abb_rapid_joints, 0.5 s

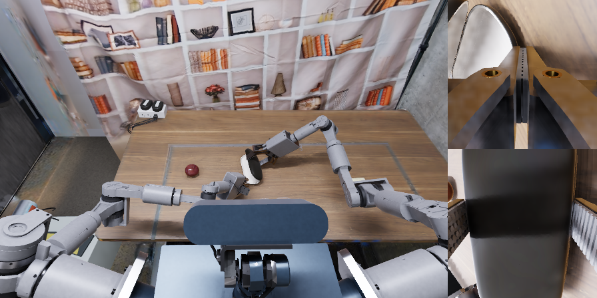R joints -50 89 106 -58 54 92 1, 585 -101 52, 4 70 -71, 9 -71 -70, 69. L joints 28 95 -16 -85 -17 65 20, 485 -61 21, 55 -42 -72, -58 44 -69, 0. Camera -147 36 917, 68 -1 -73, -1 -100 0
T_ROB_R: MoveAbsJ [-49.8,89.4,106.0,-58.4,54.0,91.8,1.4], vmax, fine, tool0;
T_ROB_R: g_MoveTo 68.8;
T_ROB_L: MoveAbsJ [27.7,95.4,-15.6,-85.1,-17.2,65.4,19.8], vmax, fine, tool0;
T_ROB_L: g_MoveTo 0.0;

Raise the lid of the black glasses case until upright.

T_ROB_R: MoveAbsJ [-49.6,89.5,105.9,-58.4,54.0,91.8,1.2], vmax, fine, tool0;
T_ROB_R: g_MoveTo 62.9;
T_ROB_L: MoveAbsJ [28.6,94.3,-15.4,-88.5,-16.2,67.4,18.9], vmax, fine, tool0;
